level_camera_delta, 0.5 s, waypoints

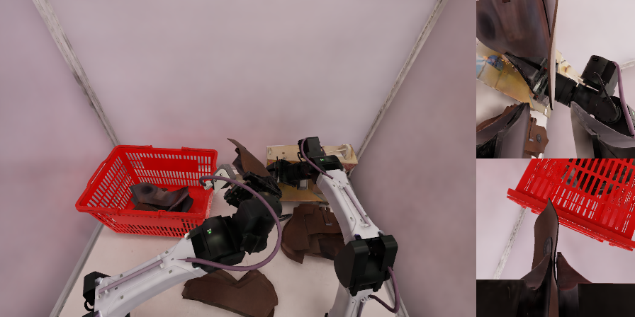R 85 590 513, -67 65 37, -12 40 -91, 3. L 60 454 366, 3 13 99, 60 -80 9, 40. Camera 878, 0 71 71, 100 0 0

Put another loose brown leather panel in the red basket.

R500500500500500500497 L507508532499501501500
